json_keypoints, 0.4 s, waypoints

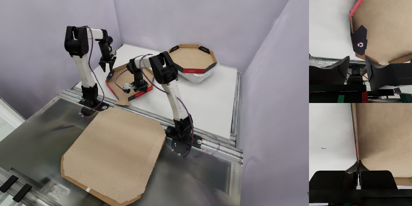R 226 42 18, -1 -2 -100, 50 87 -2, 1. L 256 352 86, -3 -4 -100, 27 -96 3, 47. Camera -439 -318 735, 61 26 -74, 40 -92 0
{"right": {"points": [227.5, 44.8, 138.4, 221.1, 33.0, 18.7, 231.6, 51.3, 18.2]}, "left": {"points": [260.2, 356.6, 205.8, 265.3, 319.8, 86.9, 247.2, 383.8, 85.0]}}

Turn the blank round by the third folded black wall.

{"right": {"points": [227.3, 44.8, 138.8, 221.5, 33.5, 19.1, 231.5, 50.9, 18.6]}, "left": {"points": [256.5, 360.0, 165.7, 261.7, 327.8, 45.6, 244.1, 391.4, 45.9]}}
